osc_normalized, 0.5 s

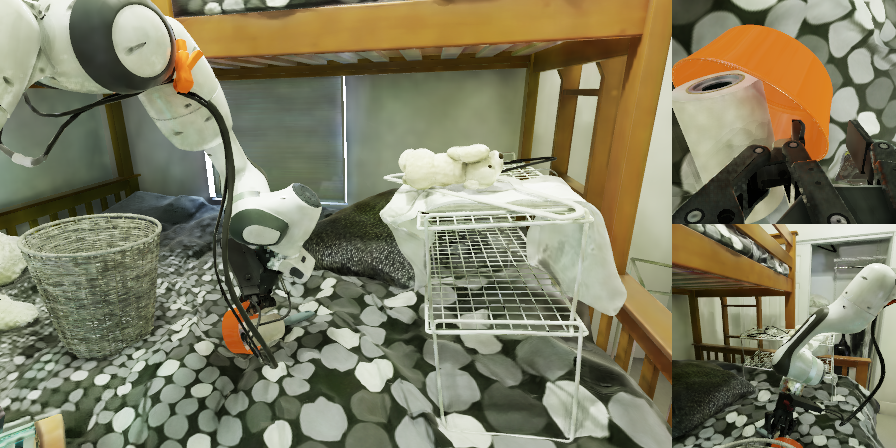R 483 377 89, -26 49 -83, 3 87 50, 37. Camera 193 -470 560, 52 80 -30, 83 -55 -4

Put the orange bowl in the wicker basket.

[-0.006, 0.001, -0.001, -0.002, -0.001, 0.005, 0.25]
